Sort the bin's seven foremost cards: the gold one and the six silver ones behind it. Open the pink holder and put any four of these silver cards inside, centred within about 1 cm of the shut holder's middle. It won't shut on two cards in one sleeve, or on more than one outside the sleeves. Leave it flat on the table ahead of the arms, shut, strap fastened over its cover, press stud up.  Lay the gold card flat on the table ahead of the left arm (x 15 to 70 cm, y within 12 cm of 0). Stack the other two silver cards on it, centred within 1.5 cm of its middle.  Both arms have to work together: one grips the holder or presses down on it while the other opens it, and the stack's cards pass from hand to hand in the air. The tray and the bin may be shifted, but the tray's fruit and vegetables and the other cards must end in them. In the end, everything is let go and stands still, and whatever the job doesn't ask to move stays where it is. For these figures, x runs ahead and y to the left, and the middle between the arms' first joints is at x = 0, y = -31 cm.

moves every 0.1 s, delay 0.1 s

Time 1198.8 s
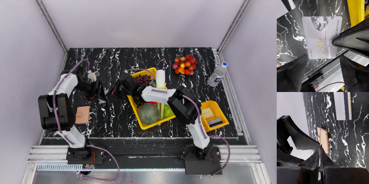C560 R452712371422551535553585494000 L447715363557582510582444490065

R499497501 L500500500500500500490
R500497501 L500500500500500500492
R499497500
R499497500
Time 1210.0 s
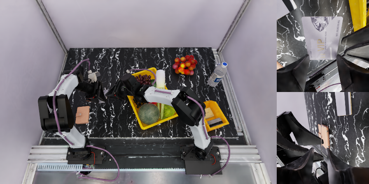C560 R456708369421551535553585495023 L447715363555583511583446488053

R523483492
R522489493
R521496493498499497500
R516502494498499496500
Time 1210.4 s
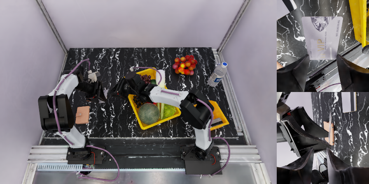C560 R460700367420548537550586496023 L447715363555583511583446488053

R512507495498499496500
R509509496498499496500
R509509496498499496500
R508508497498499496500
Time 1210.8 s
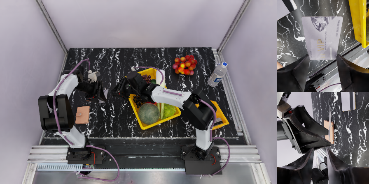C560 R462699367421549537551586495023 L447715363555583511583446488053

R508508497498499497500
R507506498499499497500
R505504499
R502500500
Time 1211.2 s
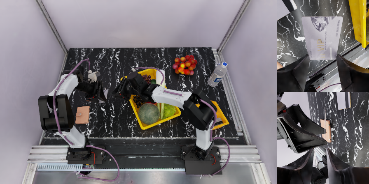C560 R463702366422551535553585494023 L447715363555583511583446488053

hold
hold
hold
hold
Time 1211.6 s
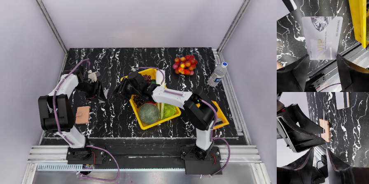C560 R464702366422552535554584495023 L447715363555583511583446488053

R504493501500500501510
R509487502500500501510
R516479503500500501520 L499502503500498503500
R520474504500500500513 L498505506500496506500
R520476503500500499518 L496508512500492510500
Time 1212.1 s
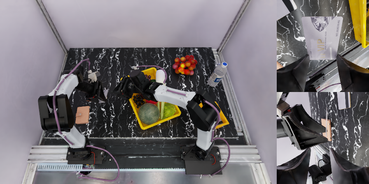C560 R467697367421551536553585495040 L447715363555583511584446489053

R518481501499499499510 L495511516500490514500
R513485501499499499513 L493515523500488518500
R510487501499499499507 L490517528501486520500
R505490501499499499505 L489517530501485521500
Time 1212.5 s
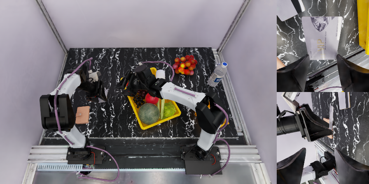C560 R473691368422551536553585494057 L446718365544589512590456495053

R501491501 L487517530501484522500
R498491502 L488515528502485521500
R496490503 L488514527502485520500
R496489504502500502500 L488512524502486519500
